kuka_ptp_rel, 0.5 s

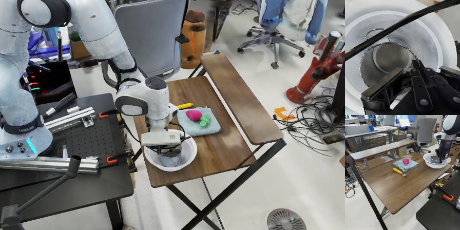R joints -15 27 -1 -138 2 165 -98, 469 -130 59, 0 1 -100, -99 17 0, 4. Camera 326 -897 984, 18 71 -68, 97 -25 0

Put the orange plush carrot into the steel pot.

PTP_REL {A1 0.01, A2 -2.16, A3 -0.03, A4 -0.43, A5 -0.06, A6 -1.94, A7 0.04}
GRIP(27.8)
